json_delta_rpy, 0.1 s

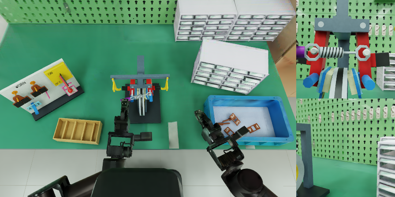R 428 -225 237, 89 44 -13, -12 -5 -99, 0. L 476 91 227, 100 -4 0, 0 -1 -100, 16. Camera 138 -19 990, 43 1 -90, 2 -100 0

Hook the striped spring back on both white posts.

{"left": {"position": {"x": 2.1, "y": 1.0, "z": 0.0}, "rotation": {"roll": 0.3, "pitch": 0.1, "yaw": -1.1}, "grip": 0.00}}
